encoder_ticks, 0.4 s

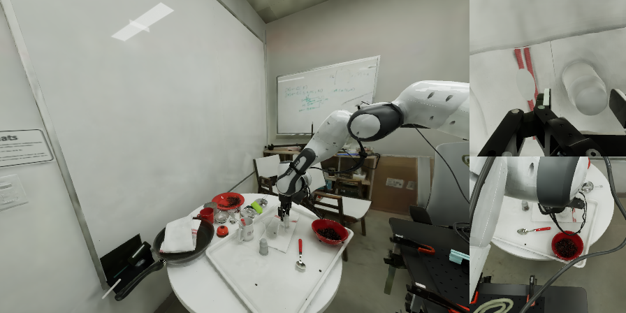R joints -20 65 -4 -83 7 148 -17, 626 -267 58, 1 0 -100, 17 99 0, 60. Camera 403 562 654, 53 -81 -24, -84 -53 -7
1825,2792,2002,1106,2127,3737,1858,60

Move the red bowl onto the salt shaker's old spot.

1928,2596,1926,816,2076,3833,1940,49
